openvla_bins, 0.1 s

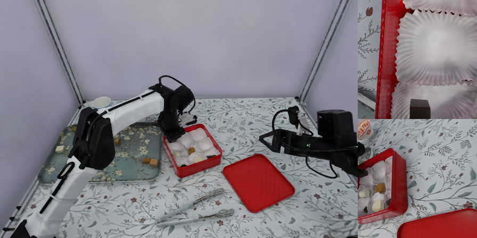R 300 69 680, -50 -5 87, 85 17 50, 92. L -24 75 841, 5 58 81, 52 68 -52, 15. Camera 667, -3 -75 -66

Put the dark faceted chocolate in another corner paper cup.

128 128 128 128 128 128 255 128 128 128 128 128 128 38
